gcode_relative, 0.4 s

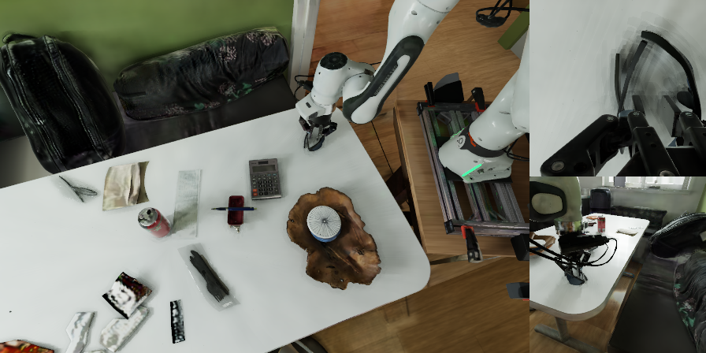R 477 -104 17, -1 0 -100, -97 25 1, 25. Camera 630 518 878, 3 -45 -89, -100 -6 0

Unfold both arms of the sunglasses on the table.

G91 G1 X11.1 Y-2.9 Z-3.0 A-0.1 B-0.1 C-0.3 S54.7
